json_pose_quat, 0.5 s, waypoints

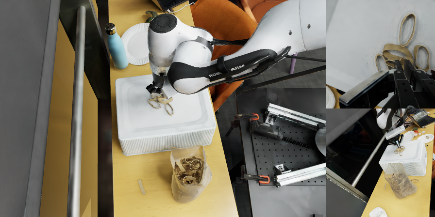R 672 -119 204, -1 0 -100, 77 64 -1, 11. Camera 656 355 1009, 2 -45 -89, -100 -4 0
{"arm": {"position": [0.672, -0.119, 0.204], "rotation": [0.002, -0.426, -0.904, 0.003], "gripper": 0.011}}

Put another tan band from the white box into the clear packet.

{"arm": {"position": [0.672, -0.119, 0.200], "rotation": [0.002, -0.426, -0.905, 0.002], "gripper": 0.062}}
